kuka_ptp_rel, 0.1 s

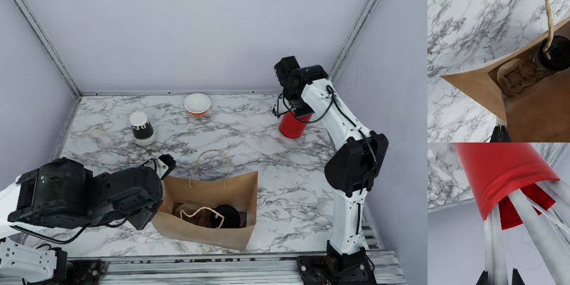R joints 16 125 126 -75 41 -81, 480 -377 214, 38 -57 -73, 92 14 38, 20. L joints -77 89 107 -85 -19 -32, 121 96 300, 40 -28 -87, -65 -76 -6, 2. Camera -85 -34 827, 56 -2 -83, -2 -100 1

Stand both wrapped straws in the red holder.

R: PTP_REL {A1 0.01, A2 -0.07, A3 -0.22, A4 0.14, A5 0.01, A6 0.01}
R: GRIP(20.6)
L: GRIP(0.0)
